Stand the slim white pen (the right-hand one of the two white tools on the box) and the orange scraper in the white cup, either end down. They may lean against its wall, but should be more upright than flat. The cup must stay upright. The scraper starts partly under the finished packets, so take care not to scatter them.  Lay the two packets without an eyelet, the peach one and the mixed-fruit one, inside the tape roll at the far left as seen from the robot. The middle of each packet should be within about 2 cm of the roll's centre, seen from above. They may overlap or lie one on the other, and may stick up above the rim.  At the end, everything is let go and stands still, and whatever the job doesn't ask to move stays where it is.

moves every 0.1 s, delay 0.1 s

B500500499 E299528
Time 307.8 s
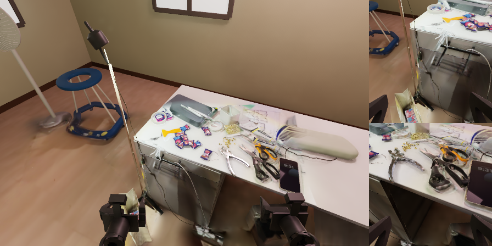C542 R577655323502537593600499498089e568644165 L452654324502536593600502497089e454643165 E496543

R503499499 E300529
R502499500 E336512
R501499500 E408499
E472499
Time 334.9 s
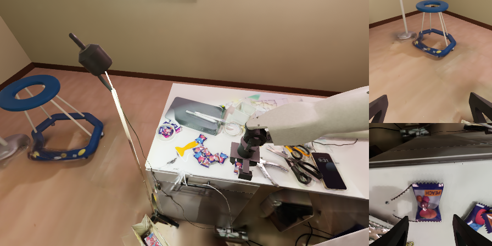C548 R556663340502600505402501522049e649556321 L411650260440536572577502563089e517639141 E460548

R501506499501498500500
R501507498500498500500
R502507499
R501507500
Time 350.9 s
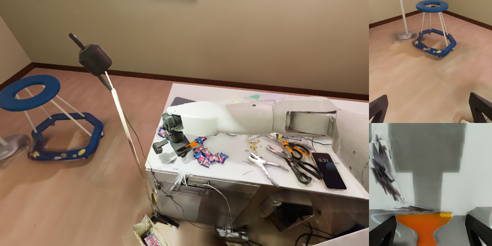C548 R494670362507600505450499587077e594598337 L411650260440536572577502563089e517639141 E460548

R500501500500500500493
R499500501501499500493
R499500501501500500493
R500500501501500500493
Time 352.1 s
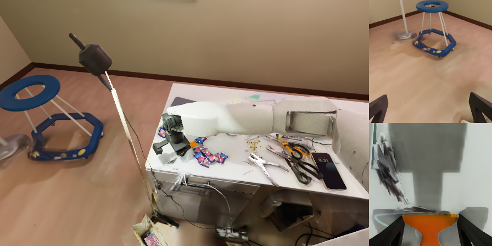C548 R494670361508600504450500587059e594598337 L411650260440536572577502563089e517639141 E460548

R500494501
R500496500
R499497499
R500497499
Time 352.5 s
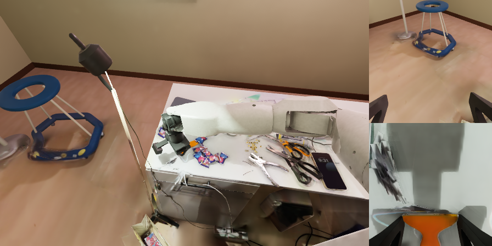C548 R494670362508600506450499586059e594598337 L411650260440536572577502563089e517639141 E460548

R500497499
R500497499
R500498499
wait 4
R498500500
R496499500
R492499500
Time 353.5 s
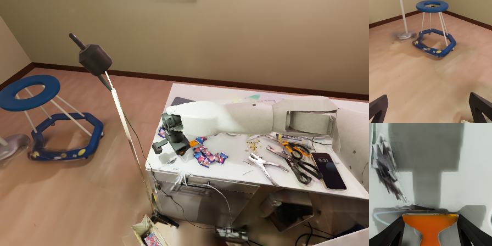C548 R494669362508600506450499586059e594598338 L411650260440536572577502563089e517639141 E460548

R489500500
R486501498
R484501497
R484500498
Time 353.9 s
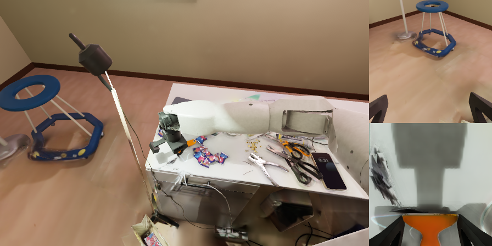C548 R491669362508600506450499587059e592598338 L411650260440536572577502563089e517639141 E460548

R485500499e486508497
R485496499e487507498
R484493498
R487489497498499502500
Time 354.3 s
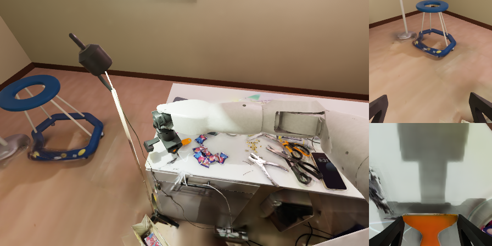C548 R486667363507600507450498587059e587600338 L411650260440536572577502563089e517639141 E460548

R487483499498499503500
R491476501495501507500
R493471503493502511500
R510476509493505514500
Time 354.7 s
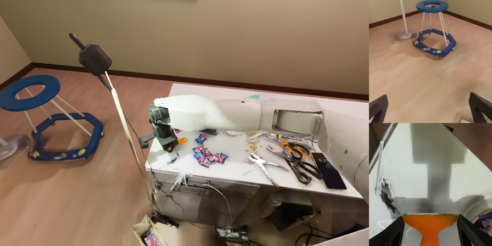C548 R480660361500600500451501587059e586599338 L411650260440536572577502563089e517639141 E460548

R528486514493509513500
R541498514493511510500
R541500513494511509500
R531502507496507507500
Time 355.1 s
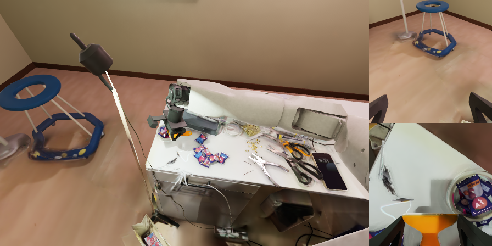C548 R487650368479598493463499593059e600599335 L411650260440536572577502563089e517639141 E460548

R529500507496507507500
R530496511496509509500
R527498509496508508500
R532501510497508507500e532501482
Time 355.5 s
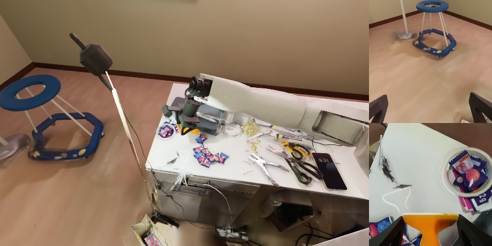C548 R497645373465593491475500597059e613599330 L411650260440536572577502563089e517639141 E460548

R532497511498509509500
R529499509498509509500
R533497510498510510500e534497479
R537496514498511510500
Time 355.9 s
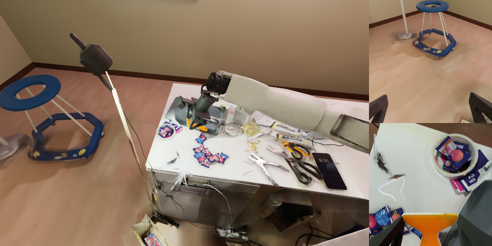C548 R506642378454588494486499599059e623598324 L411650260440536572577502563089e517639141 E460548

R534496512498510510500e532495479
R536495513498511511500e533495476
R539494515498512512500e534496472
R537495514499511511500e530498473
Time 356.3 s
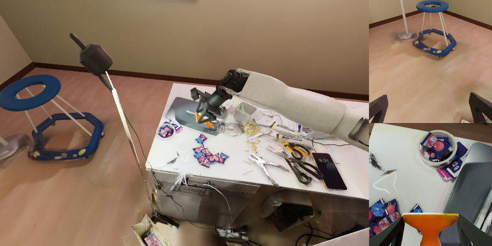C548 R514639383444583498496500600059e631597319 L411650260440536572577502563089e517639141 E460548

R540494516500513513500e530501468
R543492518500514515500e529506463
R540494516500513514500e525509464
R544492518501515515500e522515460
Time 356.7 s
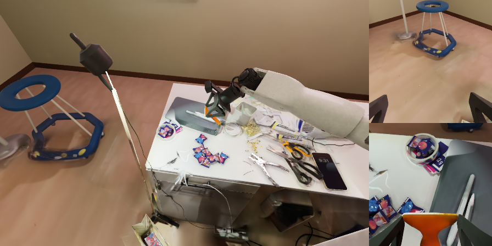C548 R524634389434575507509499600059e639597311 L411650260440536572577502563089e517639141 E460548

R546493518502516516500e518521455
R542496515501514513500e514522459
R542497515501514513500e509524460
R538499513501513512500
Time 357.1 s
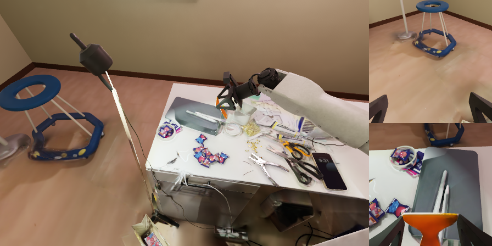C548 R537627397425562521525498597059e644602301 L411650260440536572577502563089e517639141 E460548

R526502508501509509500
R526500509502509508500
R529494513503510509500
R529492514503510509500
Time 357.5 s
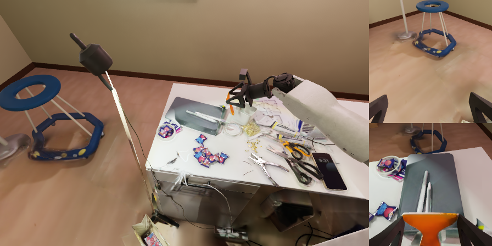C548 R547626401421553531536500593059e645609291 L411650260440536572577502563089e517639141 E460548

R528496513503510508500
R528496513504510508500
R527496512503510508500
R519499508502507505500
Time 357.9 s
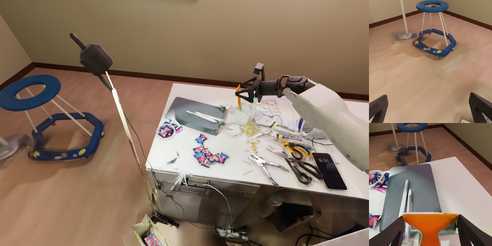C548 R559620408421540547551499586059e643615284 L411650260440536572577502563089e517639141 E460548

R514500506502505504500
R515499507502505504500
R515499507502505504500
R514500507502505503500
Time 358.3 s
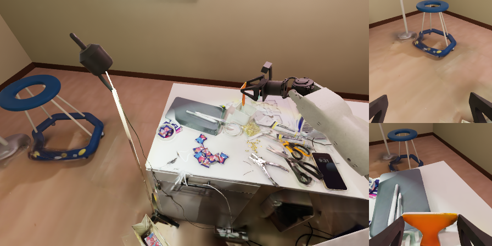C548 R565619411422535553556500583059e641618281 L411650260440536572577502563089e517639141 E460548

R509500504501503503500
R506502503501502502500
R504506502
R504508502501502501500
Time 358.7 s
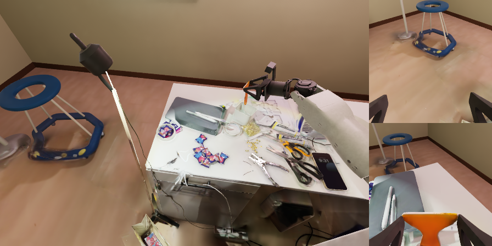C548 R568619413424531557560500580059e640619279 L411650260440536572577502563089e517639141 E460548

R504507502
R502507501
R501507500
R501505500
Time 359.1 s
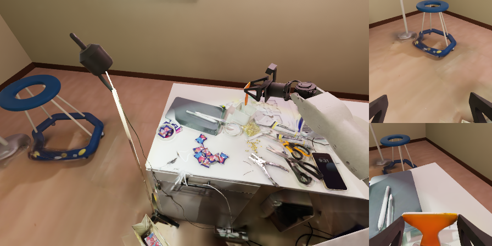C548 R570621414425530558561500579059e640620278 L411650260440536572577502563089e517639141 E460548

R501503500
R501502500
hold
hold
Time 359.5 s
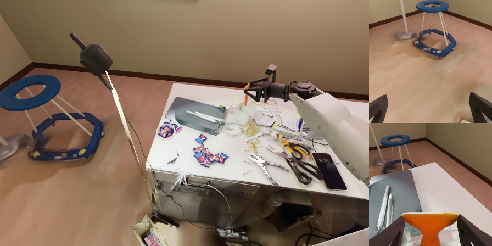C548 R570622414425530558561500579059e640620278 L411650260440536572577502563089e517639141 E460548

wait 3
R500502501
R501504501
R501510502499501501500
R500515503
R499523503499501500500
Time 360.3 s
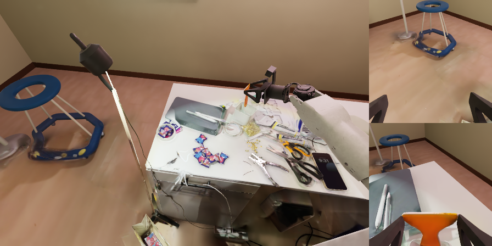C548 R570624414425530559562500579059e639621278 L411650260440536572577502563089e517639141 E460548

R500527502
R500525502
R500522501
R499514501
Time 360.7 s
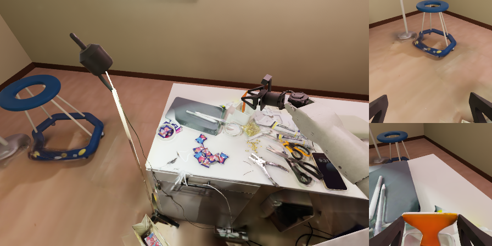C548 R570635415426531559563501578059e637623277 L411650260440536572577502563089e517639141 E460548

R498511502
R498509502
R498507502
R498506502
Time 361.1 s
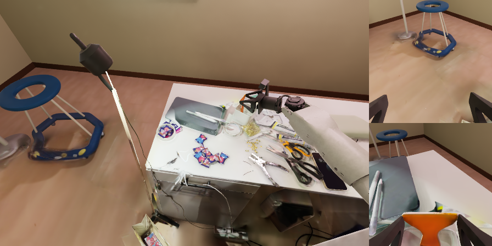C548 R569640415426531559563501578059e636624277 L411650260440536572577502563089e517639141 E460548

R498506502
R497506502
R498506502
R498506502
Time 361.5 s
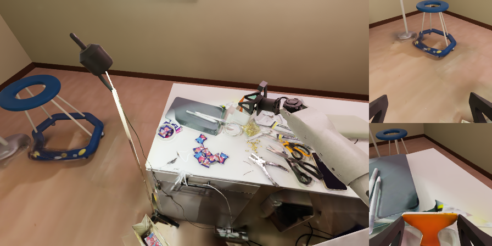C548 R569643416426531559562501578059e635625278 L411650260440536572577502563089e517639141 E460548

R499503501
R499502500
hold
hold
